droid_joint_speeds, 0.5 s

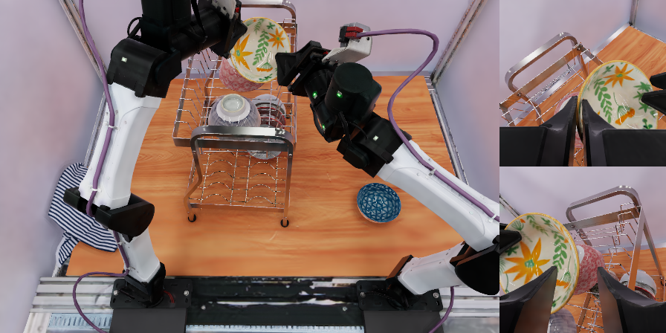R joints 47 79 84 0 30 27, 354 -29 457, 96 28 7, 28 -82 -49, 41. L joints -29 101 141 -51 12 14, 390 66 505, 74 -63 -21, -67 -72 -19, 6. Camera -189 30 962, 51 3 -86, 1 -100 -3

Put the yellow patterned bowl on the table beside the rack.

[-0.04, 0.07, 0.07, 0.00, -0.03, 0.00, 0.52, 0.00, 0.00, 0.00, 0.00, 0.00, 0.00, 1.00]
